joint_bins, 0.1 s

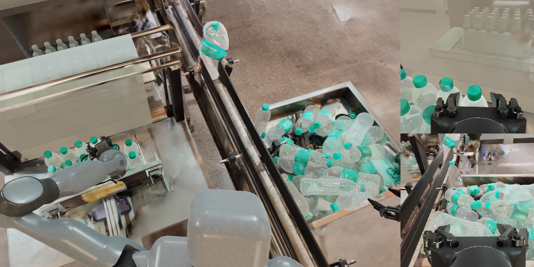R joints 24 -39 -38 91 56 -32 -80, 287 -575 306, 71 39 -59, 47 -88 -3, 89. L joints 97 32 -40 -113 -138 -20 -58, 534 504 132, 63 56 -54, 67 -75 0, 60. Camera -127 5 1296, 53 3 -85, 6 -100 0

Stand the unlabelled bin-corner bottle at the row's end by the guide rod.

128 128 128 128 128 128 128 255 127 128 128 127 128 128 128 171
